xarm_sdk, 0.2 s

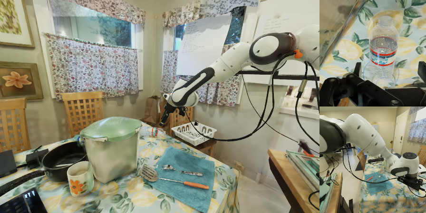R 775 -268 118, 44 0 -90, -26 96 -13, 84. Camera 454 524 481, 38 -88 -27, -92 -40 4
arm.set_servo_cartesian([775.5, -267.9, 118.1, -172.0, 25.2, -161.6])
arm.set_gripper_position(848)

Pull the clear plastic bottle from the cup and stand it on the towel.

arm.set_servo_cartesian([782.5, -272.2, 106.0, -173.6, 25.8, -162.3])
arm.set_gripper_position(850)
